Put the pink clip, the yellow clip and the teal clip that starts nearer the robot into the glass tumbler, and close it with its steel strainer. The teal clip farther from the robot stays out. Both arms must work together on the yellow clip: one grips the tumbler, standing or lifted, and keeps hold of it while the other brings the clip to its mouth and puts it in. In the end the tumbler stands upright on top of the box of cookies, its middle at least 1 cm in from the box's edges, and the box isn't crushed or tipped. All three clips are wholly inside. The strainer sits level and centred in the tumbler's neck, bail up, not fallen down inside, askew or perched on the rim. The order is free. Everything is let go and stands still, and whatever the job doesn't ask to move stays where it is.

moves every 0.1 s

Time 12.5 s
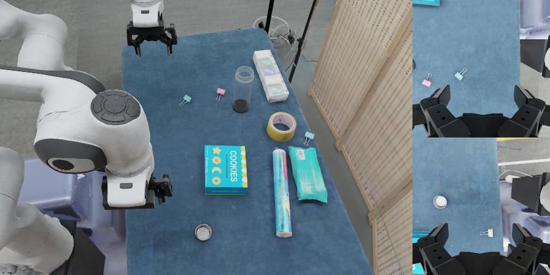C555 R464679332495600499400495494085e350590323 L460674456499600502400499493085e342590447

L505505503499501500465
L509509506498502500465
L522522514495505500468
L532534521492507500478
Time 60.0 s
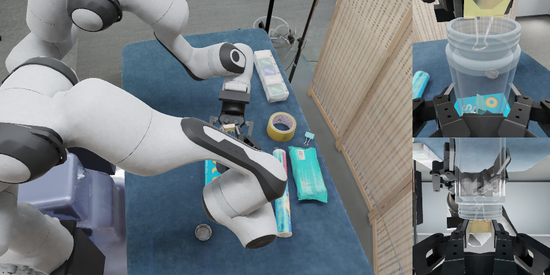C555 R518685389485517597401500485029e435599332 L517711390486541410401500516065e436607437

R500499500500501500521
R500499500500501500521
R500499501500501500514
R500499501500501500506
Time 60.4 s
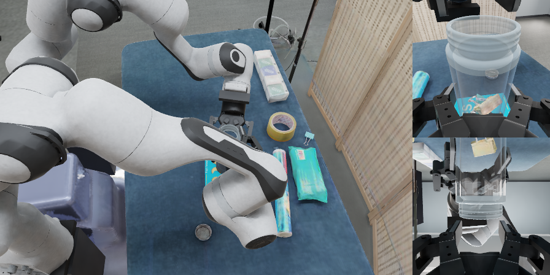C555 R519685389486517598401500486050e435599332 L517711390486541410401500516065e436607437

hold
hold
hold
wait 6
R499498496
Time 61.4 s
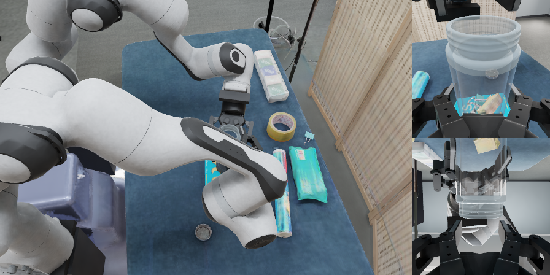C555 R519685389486516598401500486050e435599332 L518711390486541410401500516065e436607437

R499495493498501500500
R496491484494503499500
R493489475490506499500
R486489461483510500500
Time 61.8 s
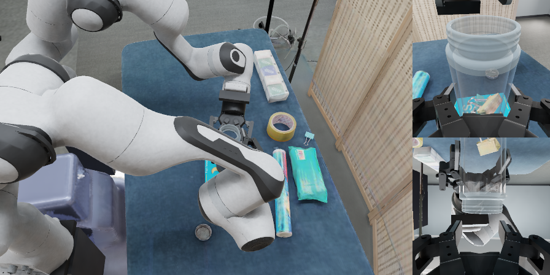C555 R519684385491522597400501490050e430596331 L518711390486541410401500516065e436607437

R479489451477514500500
R473496447471517502500
R468502447469520503500
R466513453468521505500
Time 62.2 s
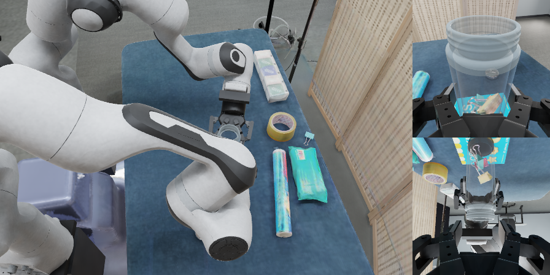C555 R517684371506546589400500506050e415588327 L518711390486541410401500516065e436607437

R466523457468521506500
R469535462468521508500
R472543465468521510500
R476549468468521512500
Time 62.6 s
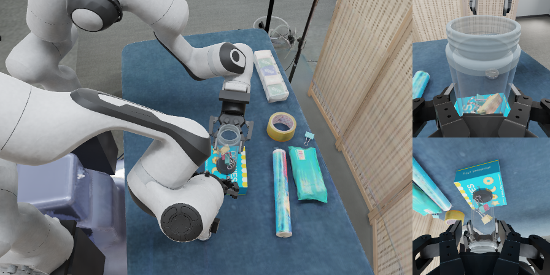C555 R508695355521576561405500532050e397583323 L518711390486541410401500516065e436607437

R480552469469521514500
R484554472470521515500
R487555473471521516500
R490559474472521518500
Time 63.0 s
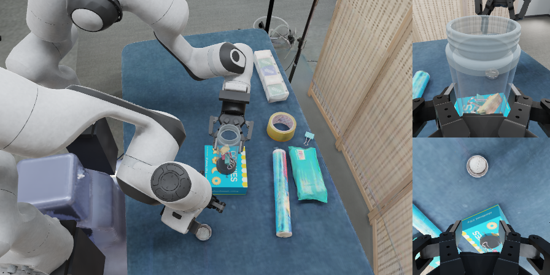C555 R502710347518594529414500552050e398583326 L518711390486541410401500516065e436607437

R493562474474521519500
R498559477478519517500
R502555480482517515500
R508542485488512510500
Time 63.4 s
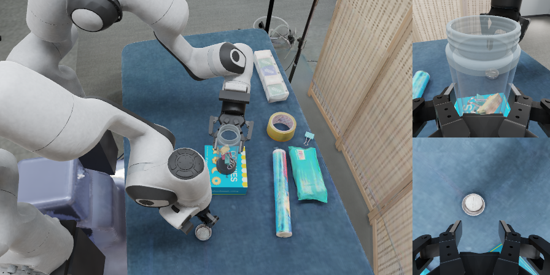C555 R497725341505600506425500566050e408585329 L518711390486541410401500516065e436607437

R511532489492508507500
R512520492495504504500
R512512494496502503500
R511507494497501502500
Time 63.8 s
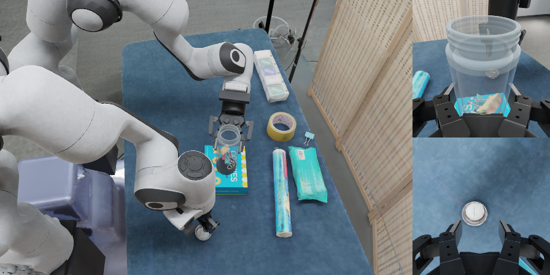C555 R497731340501600502428499570050e414588330 L518711390486541410401500516065e436607437

R510505495497501501500
R509505495497501501500
R509505495497501501500
R508505495
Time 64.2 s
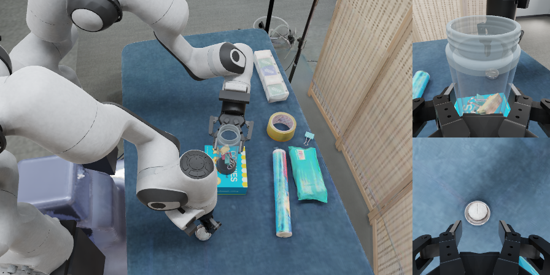C555 R498731340501600501429500570050e415588331 L518711390486541410401500516065e436607437

R505504497
R502503498
hold
R498499501
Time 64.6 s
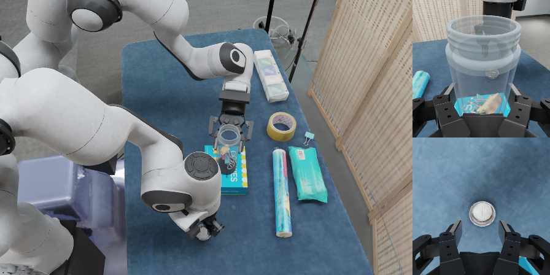C555 R500732338501600499429501571050e417589331 L518711390486541410401500516065e436607437

R498498502
R498497502
R498498501
R498498500
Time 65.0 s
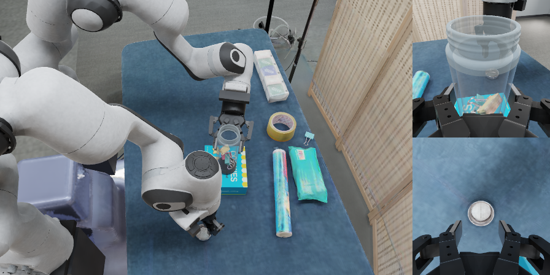C555 R500732339500600499429501570050e417589331 L518711390486541410401500516065e436607437

R499498500
R499498500
R499498500
R499498500
R499498500
R499498500
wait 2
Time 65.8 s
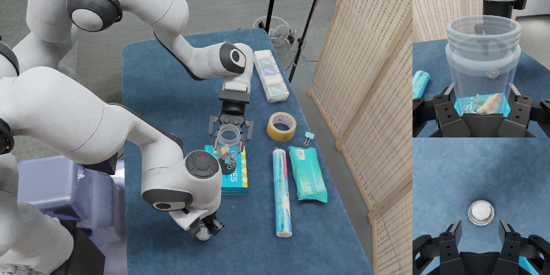C555 R500732339500600500429501571050e417589331 L518711390486541410401500516065e436607437

hold
R498501500
R498501500
R498505500500500501472
R498510500500500500472
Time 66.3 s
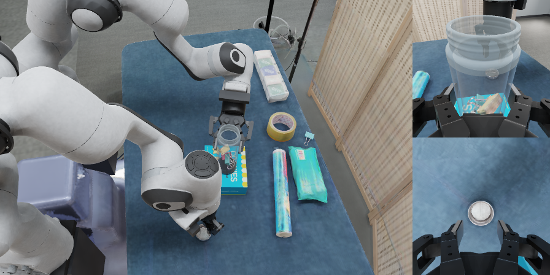C555 R500732339500600499429500571042e417589331 L518711390486541410401500516065e436607437

R499519500500501500475
R501528500500501500484
R503534500501501499493
R505538501
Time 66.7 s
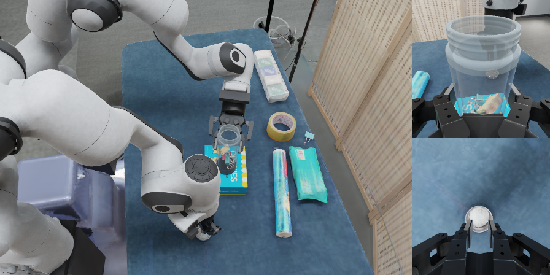C555 R498737338499600499430500571022e420590332 L518711390486541410401500516065e436607437

R506533502
R506526502
R508517501
R509511501
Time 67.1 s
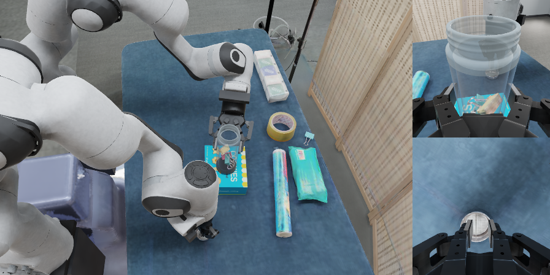C555 R497743338498600499430500572022e425593333 L518711390486541410401500516065e436607437

R510507501
R510506501
R510506501
R510506501
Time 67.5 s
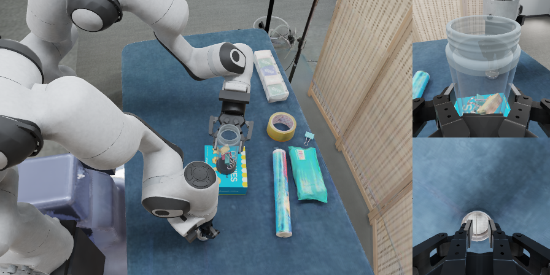C555 R498743338499600499430500572022e425593333 L518711390486541410401500516065e436607437

R508506501
R506506501
R504505501
R502502501
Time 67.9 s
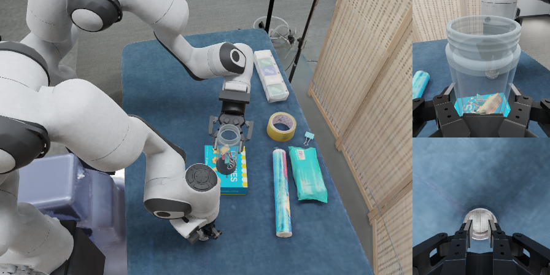C555 R500745339500600500430500571022e427594333 L518711390486541410401500516065e436607437

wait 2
R499498500
R499498500
R499498500
R499498500
R499498500
R499498500
R499498500
R499498500
R499498500
R499498500
R498499500
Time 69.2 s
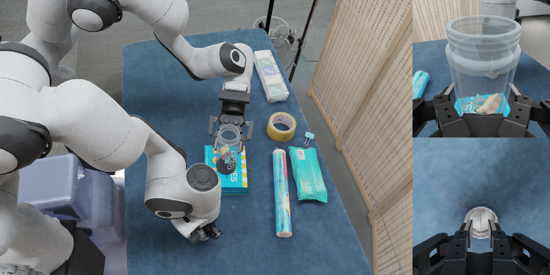C555 R500744339500600500430500571022e427594334 L518711390486541410401500516065e436607437

R498499499
R498500499
R497500499
R497500499500501501478
R497500499500501501478
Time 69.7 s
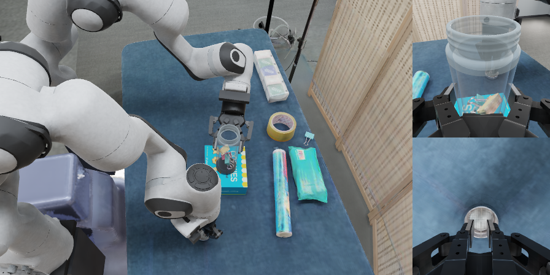C555 R500744339501600500430500571019e427594334 L518711390486541410401500516065e436607437

R497500499500501501481
R498500499500501501490
hold
hold
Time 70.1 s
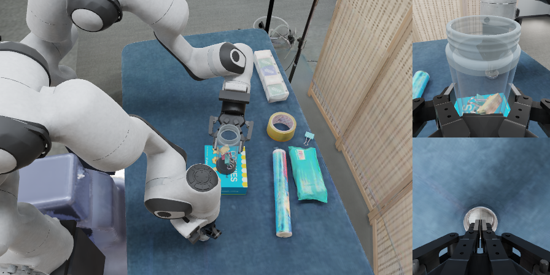C555 R500744339500600500430500571002e427594334 L518711390486541410401500516065e436607437

hold
hold
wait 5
R500495501
R500491501
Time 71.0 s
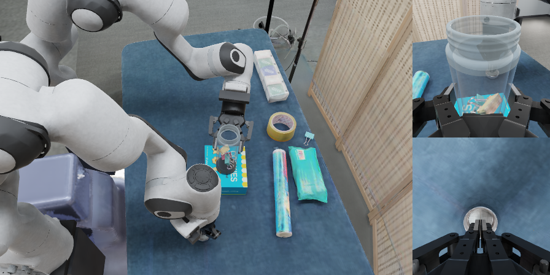C555 R500744339499600500431499572002e426594333 L517711390486541410401500516065e436607437

R502477504499498500498
R503464506499496500498
R505445512499493499498
R508431518499491499498
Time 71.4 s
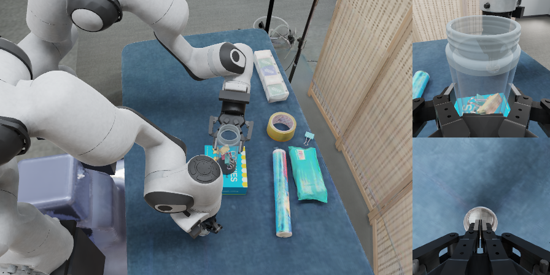C555 R500734341499600501428499569002e419590332 L517711390486541410401500516065e436607437

R511419525499488499498
R512413529499487499498
R514413534499485499498
R515415537499484499498
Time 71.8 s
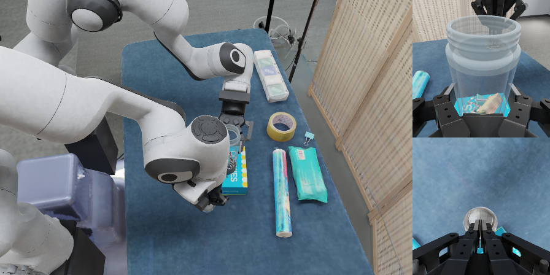C555 R503709350499600502421498561002e405585329 L517711390486541410401500516065e436607437

R518420541498482499498
R521424544498482499498
R525433549498482499498
R528441554498482500498
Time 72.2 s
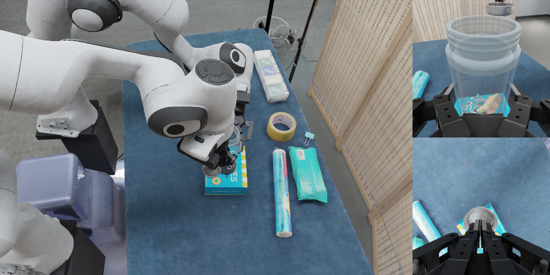C555 R506684364500600502412499548002e398583329 L517711390486541410401500516065e436607437

R531458559498482500498
R534471564498482501498
R535493561497484501498
R535509557497487501498
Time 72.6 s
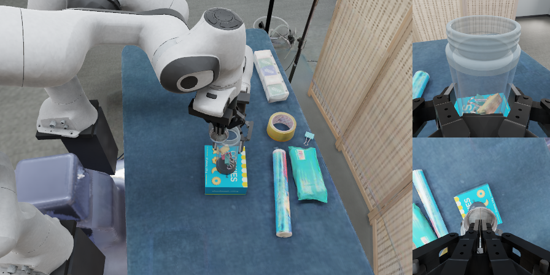C555 R511672381501600502406500535002e402584333 L517711390486541410401500516065e436607437

R531521542498490501498
R526525529498492501498
R521522515498494501498
R518516508498496500498
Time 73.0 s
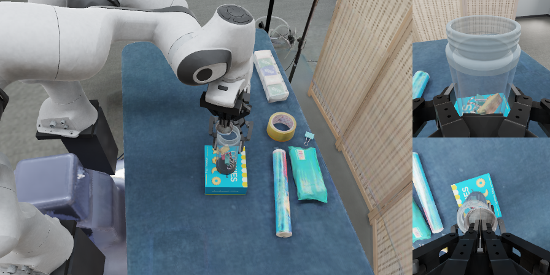C555 R515678389499600501405498530002e410587337 L517711390486541410401500516065e436607437

R516510506499496499498
R514506505499497498498
R513504504499497498498
R513504504499497498498
R512505504499497498498
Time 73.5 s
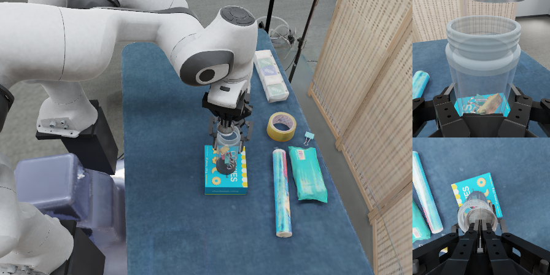C555 R516678390498600501405498530002e411587338 L517711390486541410401500516065e436607437

R512505504499497498498
R511505504499497498498
R509505504
R506504504
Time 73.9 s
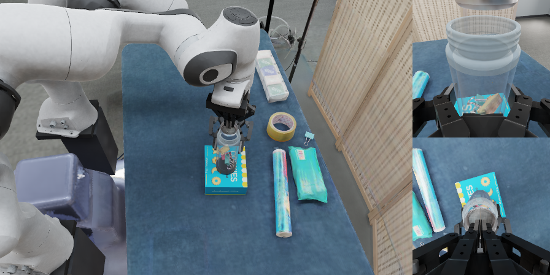C555 R518680390500600500404500527002e413588339 L517711390486541410401500516065e436607437

R503502503
R500499501
R499498500
R499498499
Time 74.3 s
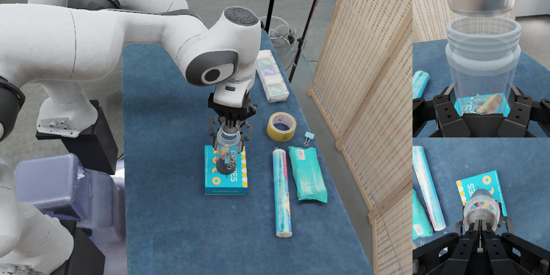C555 R519680391500600500404500527002e414589339 L517711390486541410401500516065e436607437

R498498499
R498499498
R498499498
R498499498
R498499498
R498499498
R498499498
R498499498
R498500498
R498501498
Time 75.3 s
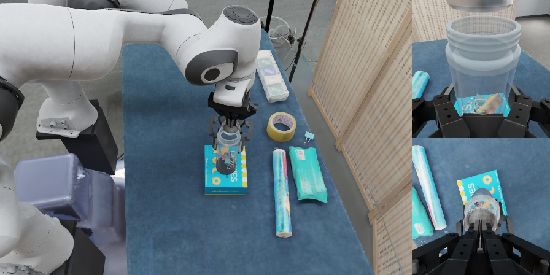C555 R519680391500600500404500527002e414589339 L517711390486541410401500516065e436607437

R498501498
R497501498
R498501499
R498500499
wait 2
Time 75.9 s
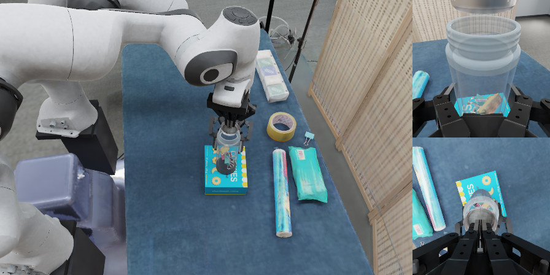C555 R518680391500600500404500527002e414588339 L517711390486541410401500516065e436607437

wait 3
R501502501
R501503501
R501505501
R501507502
R502510503
R504513503
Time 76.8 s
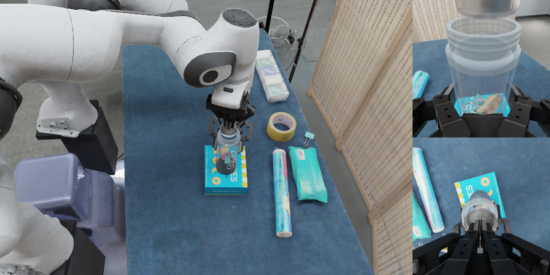C555 R518681390500600500404500527002e413588339 L517711390486541410401500516065e436607437

R505515504
R506517504
R505518504
R504519504
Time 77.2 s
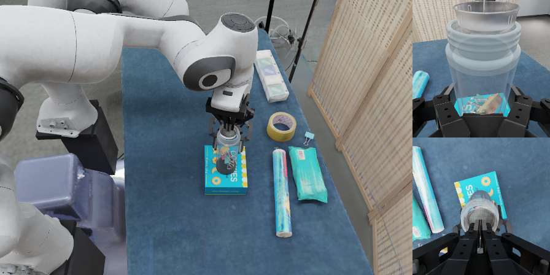C555 R518683390500600500404500527002e414588339 L517711390486541410401500516065e436607437

R502520503
R500519502
R500516502
R501511502
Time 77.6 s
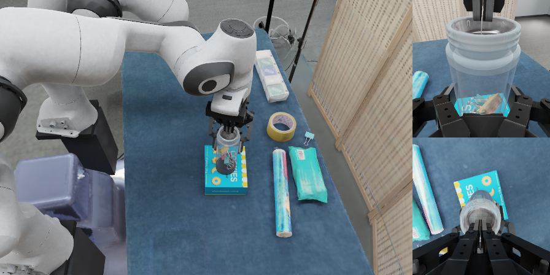C555 R518686391501600500404501527002e414589339 L517711390485541410401500516065e436607437

R501508502
R501507502
R501507502
R501507502
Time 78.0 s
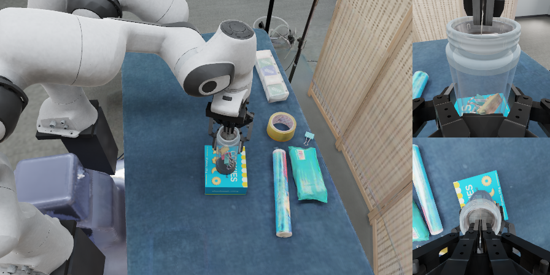C555 R518687391500600500404500527002e415589340 L517711390485541410401500516065e436607437

R501505502
R501503502
hold
hold
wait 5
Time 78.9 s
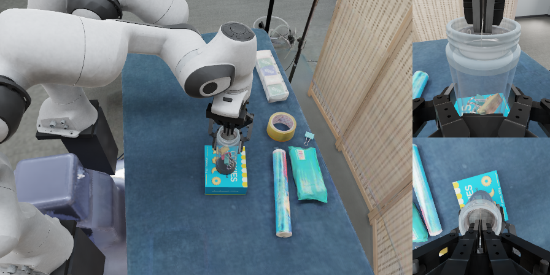C555 R518689391500600500404500527002e415589340 L517711390485541410401500516065e436607437

R500500500500501500514 L500500500500499500520
R500500500500501500510 L500500500500499500520
R500500499500501500508 L500500500500499500520
L500500500500500500514
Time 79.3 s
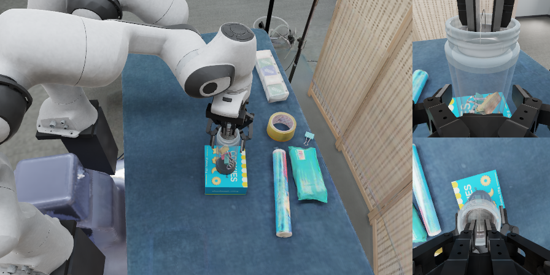C555 R518689391500600500404500527012e416589340 L517712390486541410401499516082e436607437

R501490498 L502498503500500500505
R501482498 L503497508
R501462498 L505496521
R500444497 L506495532
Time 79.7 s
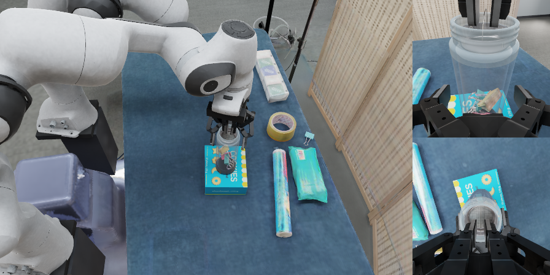C555 R519686392500600500404500527012e415589340 L518711393487541410401499514085e436607438

R498439496 L507491547
R497442496 L508486557
R496460495 L509483558499503499500
R496477495 L509482554499503499500
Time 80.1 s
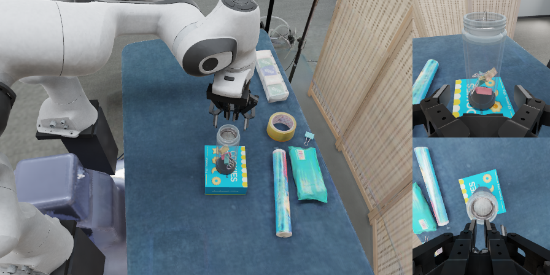C555 R519672392502600501404502527012e412588338 L520708410489541410401499512085e437607444

R496489495 L507485539499504499500
R496494495 L505488526499505499500
R497494496 L502493512500505500500
R498494496 L501497503500505500500
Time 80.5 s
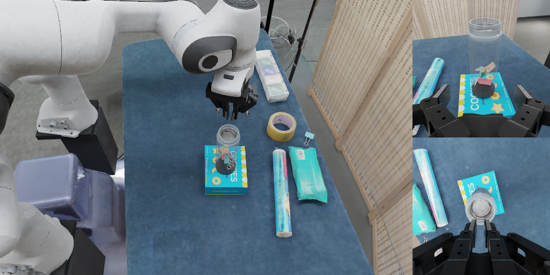C555 R518672391501600500404500527012e412588338 L522704420490541409401500511085e437607448

R499494497 L500500499500505500500
R500495498 L499501498500504501500
R499497499 L499502498500504501500
L499502498500504501500
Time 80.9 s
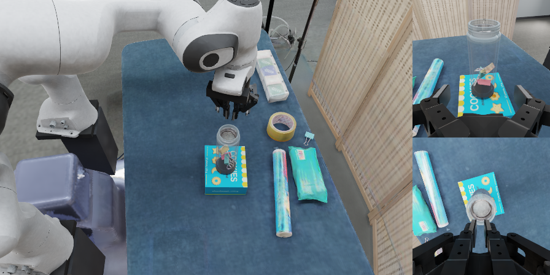C555 R518670391500600500404500527012e412588338 L522703419488541409401500513085e437607448

L500502499500504501500
L502503499
L502504500
L502504500
